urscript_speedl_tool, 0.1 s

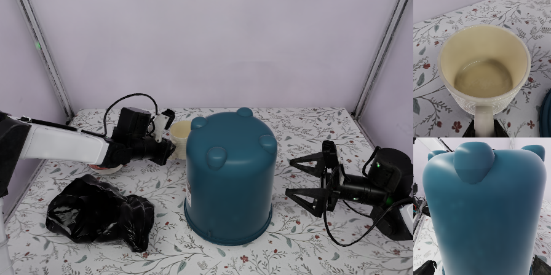R 191 475 423, -95 4 31, 32 2 95, 94. L -116 552 615, 46 58 67, 83 -1 -56, 16. Camera 651, -1 64 77, 100 1 0

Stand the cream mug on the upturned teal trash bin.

speedl(in_tool([0.000, 0.000, 0.000, 0.00, 0.00, 0.00]), a=5) # right
rq_move(0) # right
speedl(in_tool([0.196, 0.002, -0.111, -0.06, 0.21, -0.01]), a=5) # left
rq_move(255) # left
